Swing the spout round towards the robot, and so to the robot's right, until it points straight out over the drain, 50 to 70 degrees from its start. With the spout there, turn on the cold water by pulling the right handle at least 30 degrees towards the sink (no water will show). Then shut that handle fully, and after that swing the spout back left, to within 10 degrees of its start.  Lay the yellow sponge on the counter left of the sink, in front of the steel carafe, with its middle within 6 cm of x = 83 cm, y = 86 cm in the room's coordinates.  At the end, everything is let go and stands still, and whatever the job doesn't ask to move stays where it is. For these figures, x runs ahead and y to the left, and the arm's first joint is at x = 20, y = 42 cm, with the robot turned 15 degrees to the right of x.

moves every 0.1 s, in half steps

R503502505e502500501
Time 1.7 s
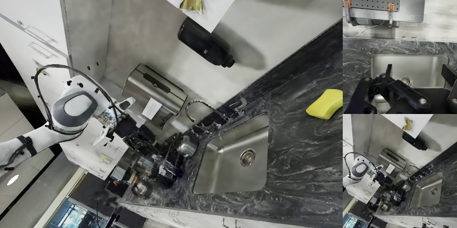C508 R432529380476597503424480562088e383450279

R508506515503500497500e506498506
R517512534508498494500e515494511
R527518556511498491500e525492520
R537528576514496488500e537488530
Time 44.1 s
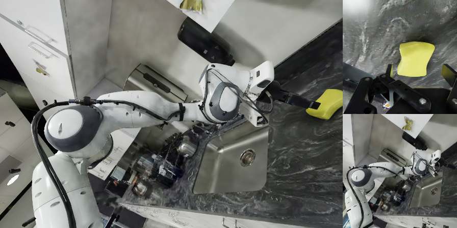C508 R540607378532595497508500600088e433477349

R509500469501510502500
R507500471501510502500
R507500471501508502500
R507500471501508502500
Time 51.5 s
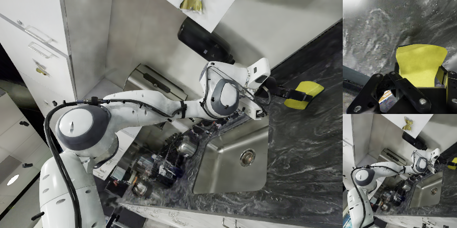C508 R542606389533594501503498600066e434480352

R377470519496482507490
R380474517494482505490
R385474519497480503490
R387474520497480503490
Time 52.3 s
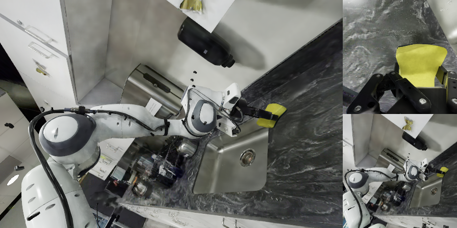C508 R516606403531595505483500598065e421473352

R390476523499478502490
R390476523499478502490
R389476522499478502490
R390476523499480504490
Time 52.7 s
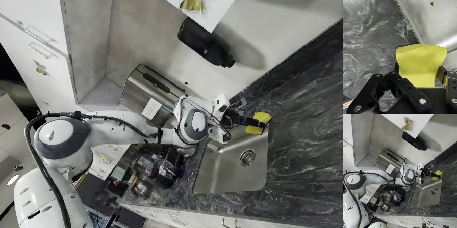C508 R503605410531595509472500596066e415470352

R390478523499480504490
R392478523499480502490
R394478524499480502490
R395480522499480502490
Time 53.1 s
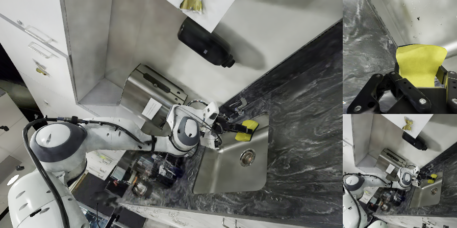C508 R490605417530595511461501592066e410469352

R395480522501482502490
R395480522501482502490
R395480522501482502490
R395480520499482504490
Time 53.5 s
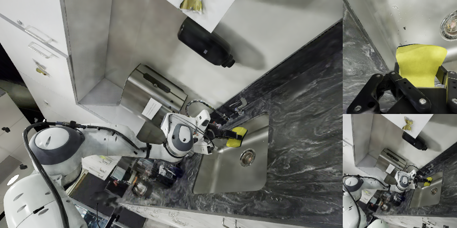C508 R479605424529595515452501588066e406468352

R397480521499482504490
R399480521499484504490
R400480519499484502490
R400480519499484502490
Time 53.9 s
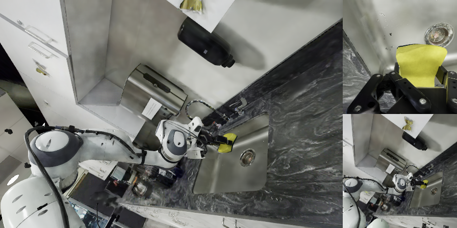C508 R464605432526595518442501582066e401468352

R400480519499482502490
R401480522499482502490
R403480522499482502490
R407480524499484502490
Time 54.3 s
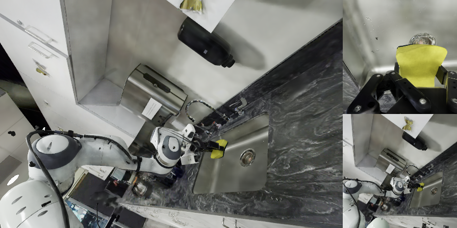C508 R451605438524595520434501575066e396467352

R408480528499484502490
R409480531499484502490
R411480531499482502490
R413482530498482501490
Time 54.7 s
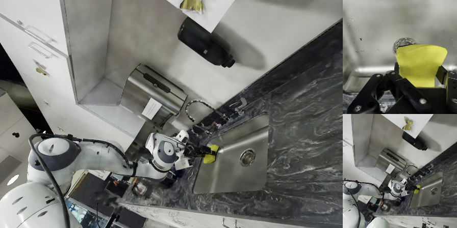C508 R437604445521595524427499568066e393468352

R415484530498482501490
R415486530496482499490
R417490531494482498490
R417492531494482498490
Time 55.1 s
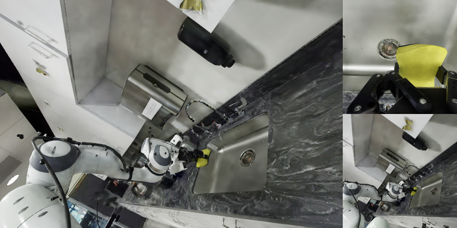C508 R424603452518595527420498560066e390468353

R419496534494482498490
R420496534492480498490
R422496535492480498490
R422496535493478496490
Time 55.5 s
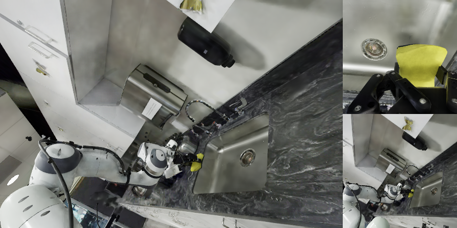C508 R412603459515595529415497552066e387470354

R422496535493478496490
R422496535493478496490
R422496535493480496490
R424494537493480496490
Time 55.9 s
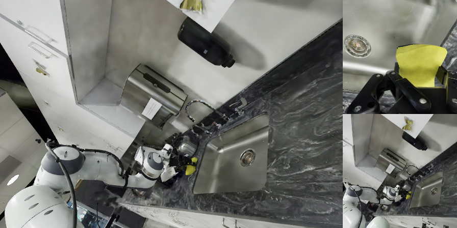C508 R399603466511595530410497543066e384473357

R424494537494478494490
R426494538494478494490
R426496538494478494490
R426496538494478494490
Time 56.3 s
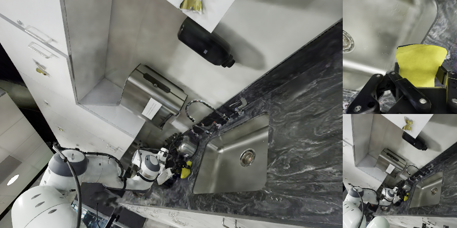C508 R386603473508595531406497533066e381476359

R425496540495478494490
R425502540495480494490
R427508540496480493490
R432522538494482492490
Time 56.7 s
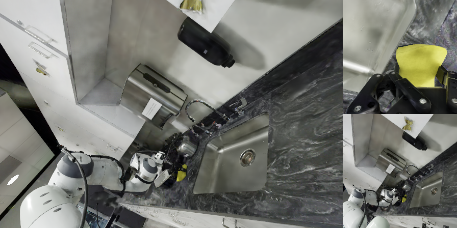C508 R374604479504595532403496524066e379481362

R434536536494484492490
R449550528494488492490
R464554522496492493490
R478552516496494493490
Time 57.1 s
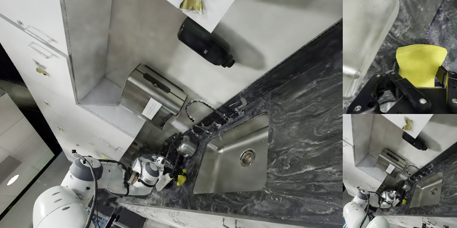C508 R366611483503595532402497519066e376488366

R489532509496496493490
R491522508498498493490
R492516506498498493490
R493512504498498493490
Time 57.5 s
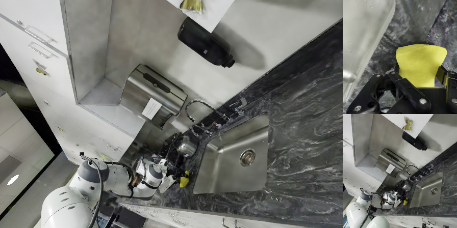C508 R364618485503595531402497518066e375494369

R491512501498498493490
R492510500498498493490
R492510500498500493490
R492510500
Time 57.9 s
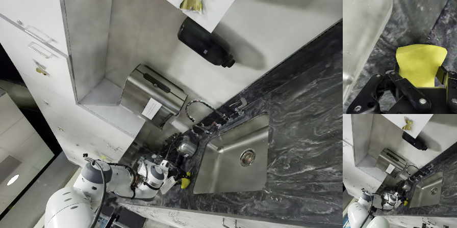C508 R363621486503595531401498517066e375496370

R494508500
R494504498
R495500496
R497500495
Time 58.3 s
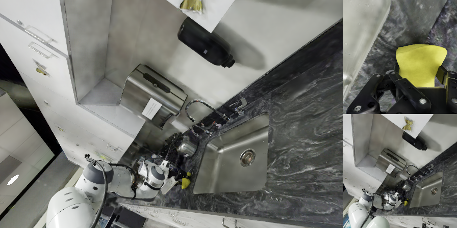C508 R363622487503595531401498517066e374498371

R498500493
R499500491
R499500491
R500500492
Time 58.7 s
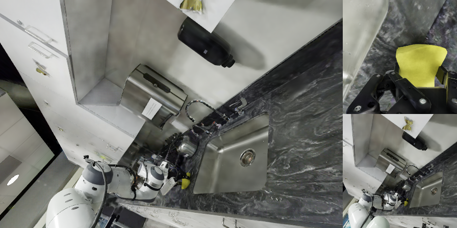C508 R362622486505595531401500517066e373498370

R502500492
R504500495
R506500495
R506500495
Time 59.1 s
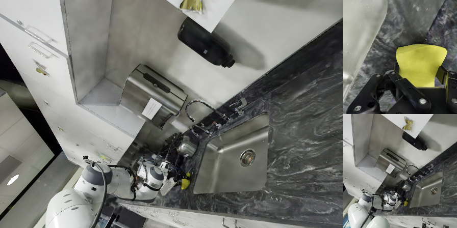C508 R362622486506595530402500518066e373498370

R505500497
R505500497
R505500497499500502523
R505500497499500502523
R505500497499500502523
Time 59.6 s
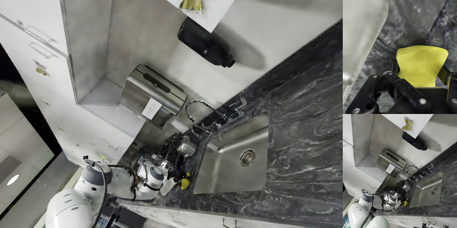C508 R363622486506595530402501518077e373498370

R502496501502498501516
R499494502502498501507
R495492503
R495492503
R495492503
R495494503
R495494503
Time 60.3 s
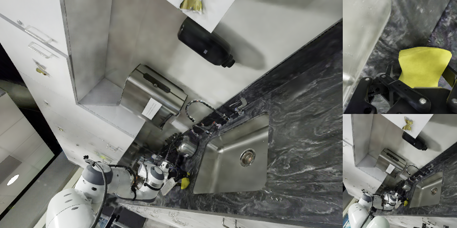C508 R363622486506595530402501518088e373498370

R496494501
R498494499
R499468491
R498442480
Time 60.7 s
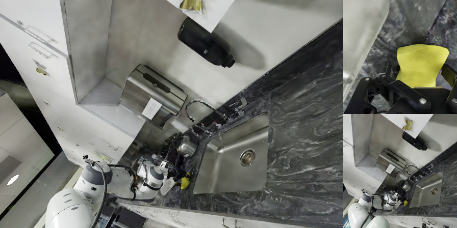C508 R363620486506595531401500517088e373496370

R497420470
R496408459
R496404451
R500406446
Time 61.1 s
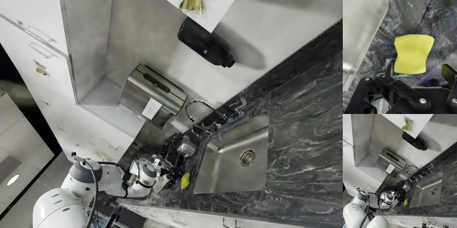C508 R361607485504594533401499516088e374488365

R505434451494502498500
R508464461494502498500
R511490470494504498500
R513504479493502496500
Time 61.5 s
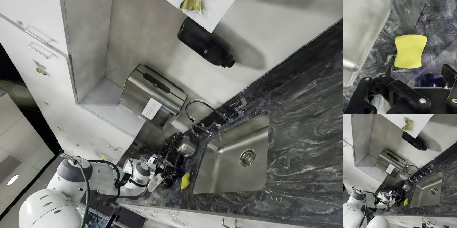C508 R360600481504595532401498516088e375481361

R511508485495502496500
R510504488495502496500
R507502492
R503498497
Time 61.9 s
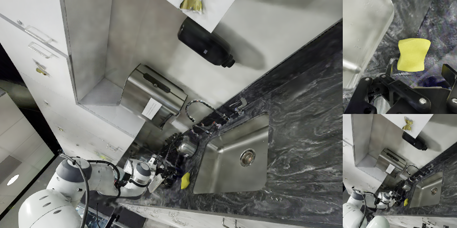C508 R362601479505595531401500516088e374481361

hold
hold
hold
hold
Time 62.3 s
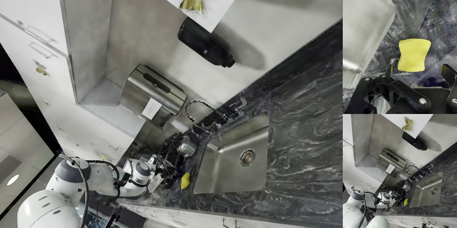C508 R362601479506595530401501516088e374480361

hold
hold
hold
hold
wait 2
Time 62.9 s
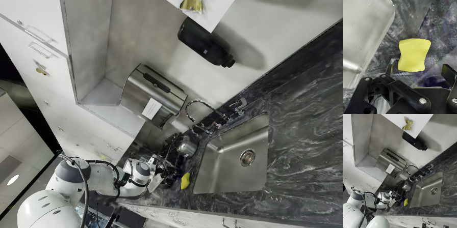C508 R362601479506595530401501517088e374480360

hold
hold
hold
hold
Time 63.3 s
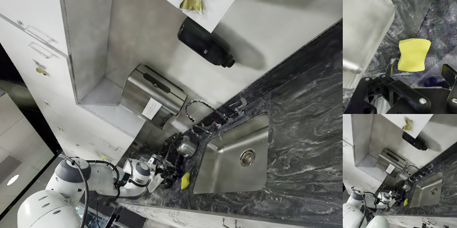C508 R362601479506595530401500517088e374480360

hold
hold
hold
hold
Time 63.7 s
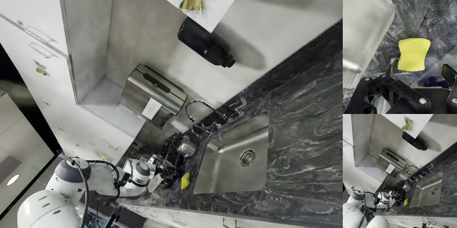C508 R362600479506595530401500517088e374480360

done
